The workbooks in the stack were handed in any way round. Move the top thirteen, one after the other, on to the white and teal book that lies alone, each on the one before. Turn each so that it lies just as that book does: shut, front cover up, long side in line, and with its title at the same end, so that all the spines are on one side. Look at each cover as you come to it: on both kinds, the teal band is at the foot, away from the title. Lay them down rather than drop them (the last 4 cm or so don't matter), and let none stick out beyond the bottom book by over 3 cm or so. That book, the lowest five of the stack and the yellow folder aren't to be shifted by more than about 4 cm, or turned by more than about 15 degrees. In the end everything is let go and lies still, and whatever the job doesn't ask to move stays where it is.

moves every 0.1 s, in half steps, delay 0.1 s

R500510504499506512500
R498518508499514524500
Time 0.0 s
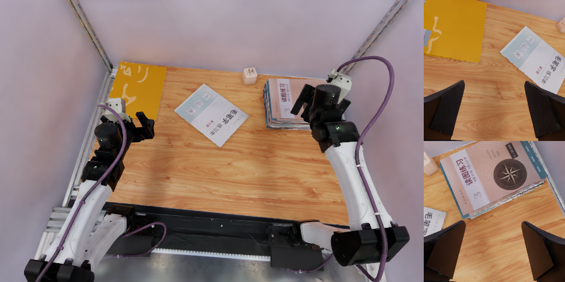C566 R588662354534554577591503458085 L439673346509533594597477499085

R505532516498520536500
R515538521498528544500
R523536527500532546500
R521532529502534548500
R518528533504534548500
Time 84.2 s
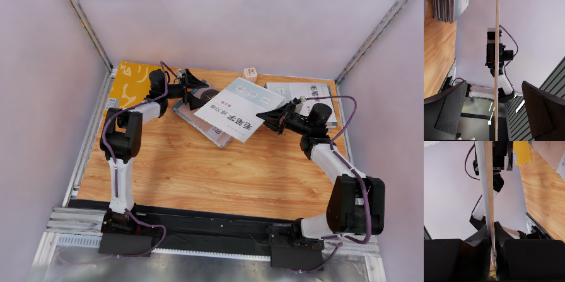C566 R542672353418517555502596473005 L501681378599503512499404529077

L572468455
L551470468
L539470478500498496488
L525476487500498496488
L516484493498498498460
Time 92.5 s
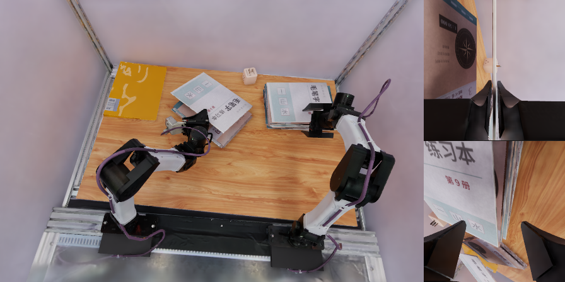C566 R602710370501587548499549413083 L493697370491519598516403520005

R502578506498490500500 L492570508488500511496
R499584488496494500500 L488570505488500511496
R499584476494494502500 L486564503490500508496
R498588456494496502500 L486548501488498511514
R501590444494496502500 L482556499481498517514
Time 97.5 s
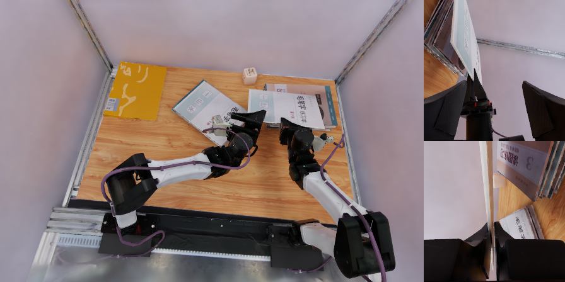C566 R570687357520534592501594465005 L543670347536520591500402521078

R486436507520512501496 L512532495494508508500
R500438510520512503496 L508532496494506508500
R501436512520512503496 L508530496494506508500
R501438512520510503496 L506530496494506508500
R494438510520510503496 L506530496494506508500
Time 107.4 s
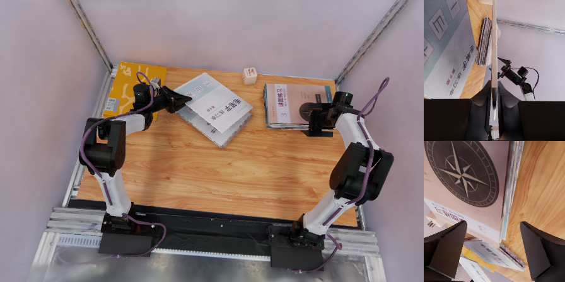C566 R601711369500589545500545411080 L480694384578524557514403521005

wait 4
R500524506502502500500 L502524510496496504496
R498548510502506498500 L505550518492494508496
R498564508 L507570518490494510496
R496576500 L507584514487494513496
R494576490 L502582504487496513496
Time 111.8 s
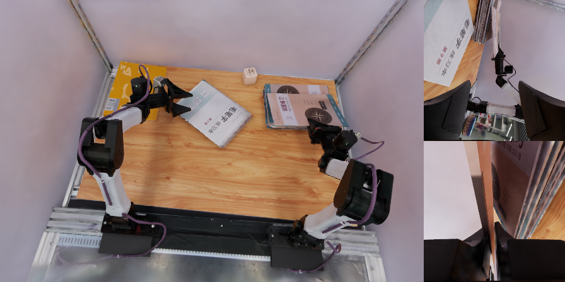C566 R603701366502533594499594467006 L481689378589524538515405527067

R401448476501458512495 L538496494490512490500
R405450480503460512495 L534500494490510492500
R395444481507458512495 L532502495490510492500
R391438481509456512495 L532506495488510493500
R403436484510462510495 L530508495488508493500
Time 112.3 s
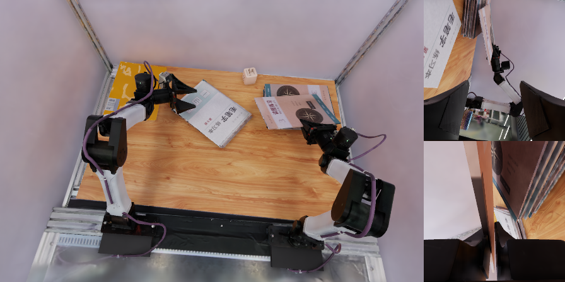C566 R592697362484537592499593462006 L486685379593518532510404525071

R401428482513460511495 L532506497488508493507
R401422484515458511495 L534504496490510492507
R411422486516462509495 L532504497490508492505
R407416486518460509495 L532504497490510492500
R403410482521460511495 L530506495490510492500
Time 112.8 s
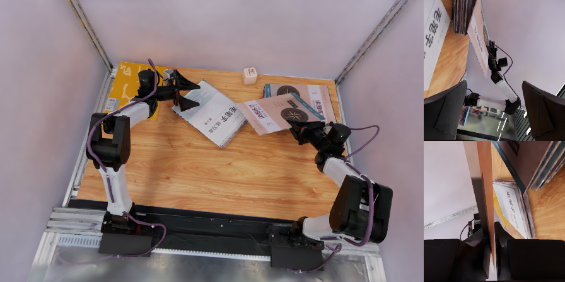C566 R575693359462537585500592460006 L490681380595513527506403525077

R413414484520464509495 L528508497490508494500
R407412482523460511495 L528508497490508494500
R405410480523458511495 L528508495490510492500
R413416480521462511495 L526510497492508494500
R413418478521460511495 L524514497490508494500
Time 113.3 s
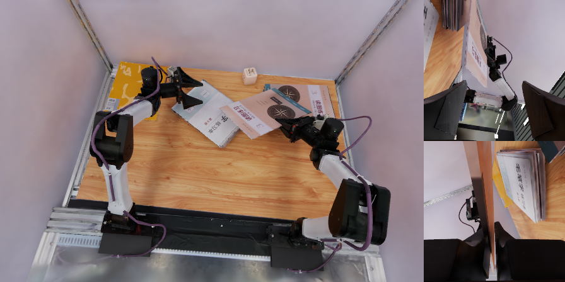C566 R562686357446532578502593463006 L493678380597509523503403524077

R421422476519462511495 L522514497490508494500
R427424477518464509495 L522514497490508494500
R437432479518468509495 L520516495490506496500
R445440480516470509495 L520518495490506496500
R451448482514472509495 L518518495490504496500
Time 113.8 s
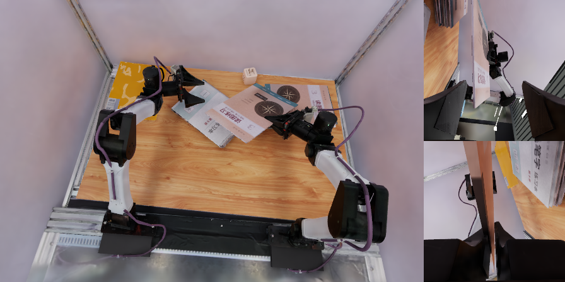C566 R550679355431526567503594466006 L494677380598504518500403524077

R455450486514474507495 L518520497490504496500
R457456488514476507495 L518522497490504498500
R461462488512476507495 L518522499490502498500
R467468489510480506495 L518522499490502498500
R470466491512480505495 L518522499488502499500
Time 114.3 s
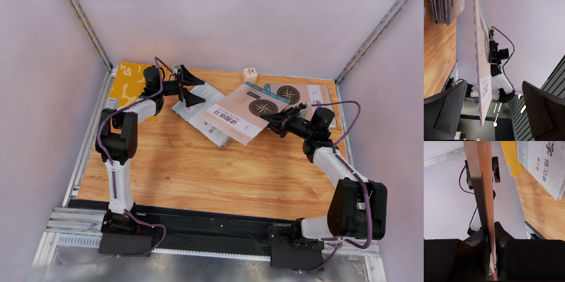C566 R546676354425523562503595468006 L495676381599502516498403523077

R468462491512480505495 L516524499488502499500
R467464489512480505495 L516524499488502501500
R471468489512482505495 L516524499488500501500
R477472489510486506495 L516524499488500501500
R482474491510488504495 L514524499490498500500
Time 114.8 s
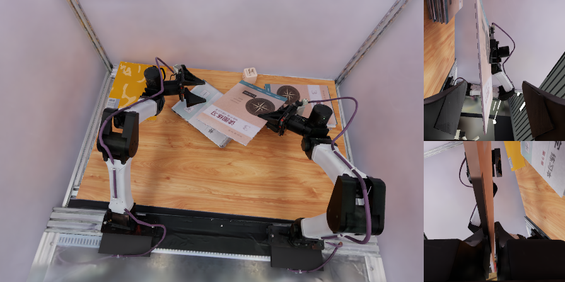C566 R544675354421522557503595469006 L496677380599501514498403525077

R482472491512490503495 L508520502492498500500
R484470493512490503495 L502512504496496502500
R484472493512490503495 L498506504
R490476496510494502495 L498506502
R496484498508496502495 L498504502
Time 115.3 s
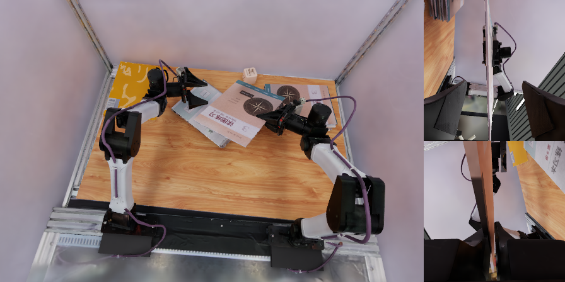C566 R542673353418518554503596472006 L497679380599502513498404528077

R500492500 L498504500
L498504498
L498502498
L498500496
L498498498
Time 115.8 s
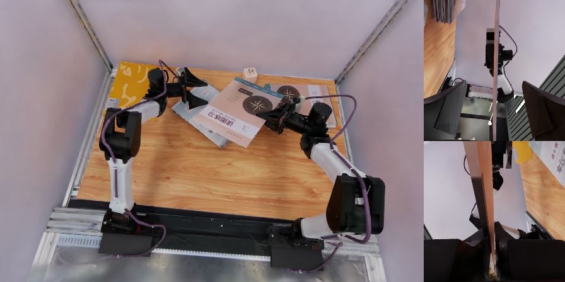C566 R541671353417517553503597474006 L497680381599503515498404528077

L498496498
L498494498
L498494498
L500492498
L500492498
L500492498
L500492498
L500492498
L500492498
L523488483
L549482466502500498500
L558480461
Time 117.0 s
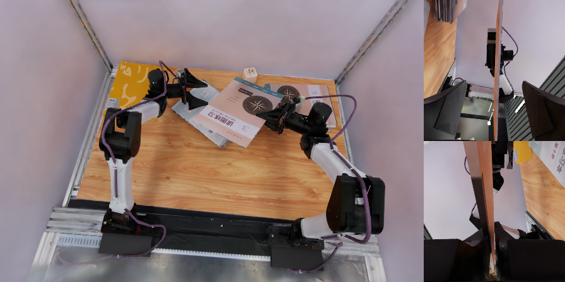C566 R541671353417517553503597474006 L498681379599504515499405530077

L574470455
L576466459504498496500
L559472471504496496500
L545476480502494496487
L532482489502494496487
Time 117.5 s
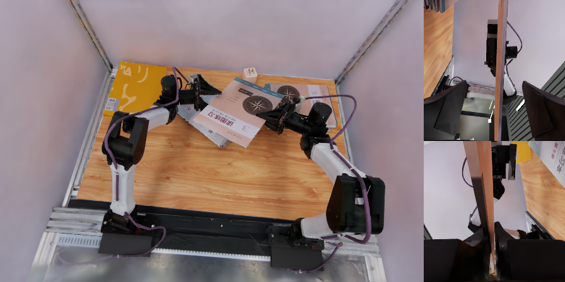C566 R541671353417517554503596474006 L511678370599503512500404529076

L518486497500494498460
L512486501502496498460
L506486502502496498460
L506486502502498498466
L506486502502498498476
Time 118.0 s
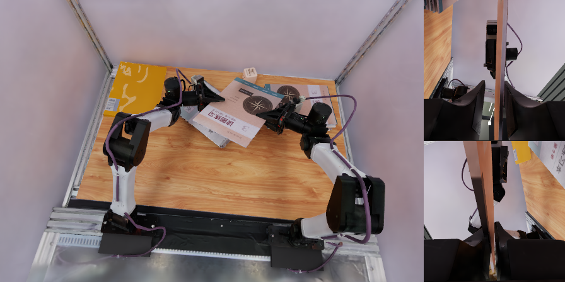C566 R541672353417517554503596473006 L513678369599503514499404529017

L506488500500498498490
L506492498500500498495
L506492498500500498495
L504492498502500498495
R504496498502500500520 L504492498
R506496496502500500520 L504494498
R531492479502500500538 L504494496
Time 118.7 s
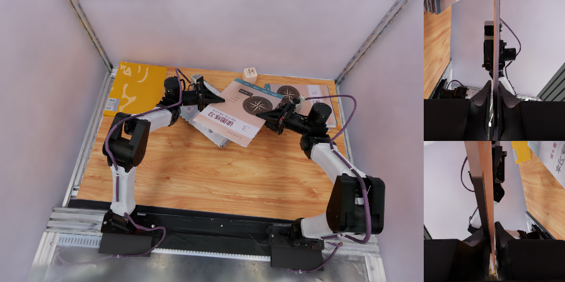C566 R541671353417517554503597474023 L514677370599502515498404529005

R552492462498500500522 L498494500
R556494457496500500515 L492494504
R562506445492498498516 L487500515504484504495
R559520435486494501515 L483506523506470508495
R548528444484494501511 L487508521506472508495
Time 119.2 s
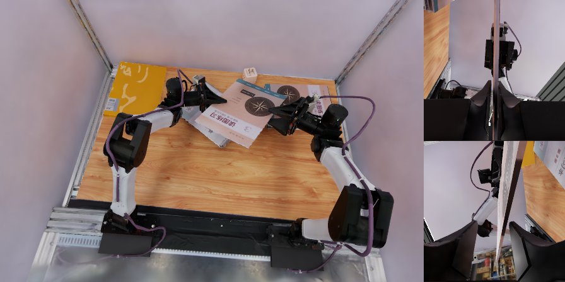C566 R552664349419514557503598481058 L515677369598503517498404529005

R537544472474504499500 L481508521509464512495
R520558501464514498500 L475512521509458514495
R525572531456524494506 L467522518507452518495
R537574556454532490506 L463522520509448520495
R532564551462526492500 L471514523509460516495
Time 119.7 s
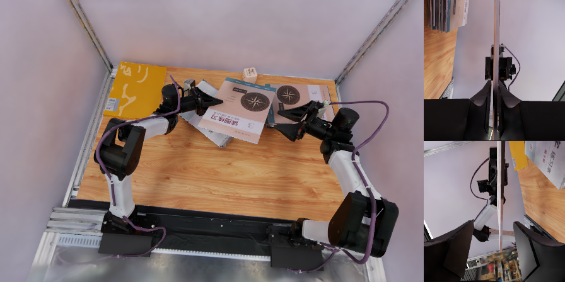C566 R558668350425522562504596471064 L510679370591509541498404527005

R540572552460528490500 L473518521509462516495
R544582550457528488500 L475520519509462516495
R542574544463524490500 L479522513507466514495
R550580544461528488507 L476516511509464516495
R558588539459530486507 L473510515513460515495
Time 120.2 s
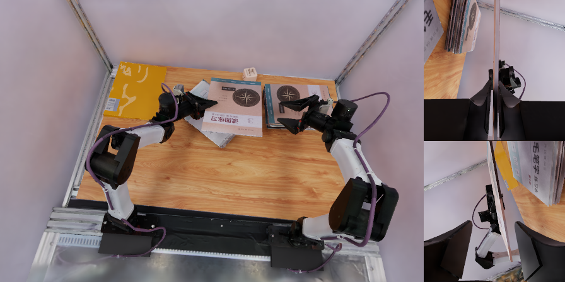C566 R564675360436535568504590457066 L505683372578516560500403526005

R551576532463526488505 L475506513513466513495
R557584529461526486500 L471506513513464515495
R561592525457528484500 L469506517513460515495
R551582518463522486500 L475502513513466513495
R559588513459524484506 L473502513513464513495
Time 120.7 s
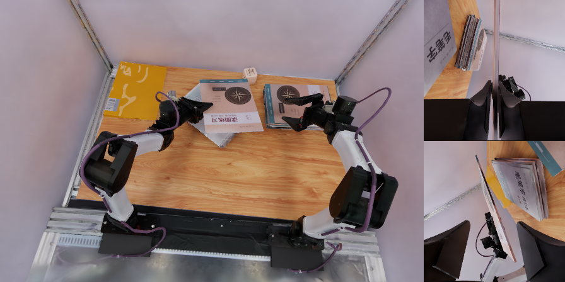C566 R573683368451550571504583444071 L500687372562522576503403525005

R564594507457526482506 L469500515515460515495
R556580503461522486505 L473498513515466511495
R564588497459524482500 L469496513515462513495
R568596491455524480500 L465492516517458513495
R553582488461518484500 L471486515517466511495
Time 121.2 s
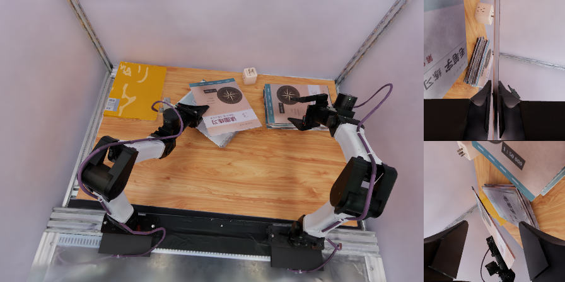C566 R583692372465564569503574433077 L495692372543526586507404526005

R559586481459520484507 L471486515519464511495
R557584473457520484507 L469484517519464511495
R555580474459518484505 L471486513517466511495
R553576472459518484500 L472488511515466511495
R547572466459516486500 L474486511515466511495
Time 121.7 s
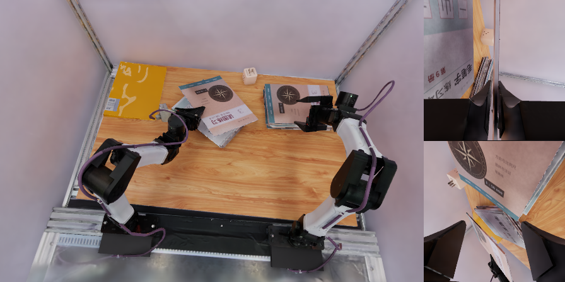C566 R592699373480575563502564423083 L491694372525526593510403524005

R540566464459516486500 L476486511514468509495
R536560464461514488500 L480486511512472509495
R526554463468510491500 L482488511510480508495
R522554463468510491500 L486492511510478508495
R522552465466510492500 L490496508508478510495
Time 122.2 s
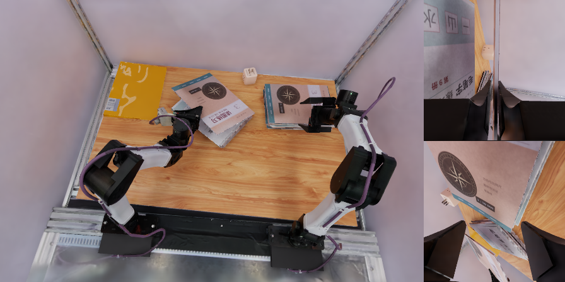C566 R597703372489582556501557418083 L488693373510523597511403522005

R525552467463512490500 L496496506508476510495
R519548469466510492500 L498498506508480510495
R513548467466508492500 L498500510508480510495
R509546468468508491500 L501502514506480510495
R507544468470506493500 L503502516506484508495
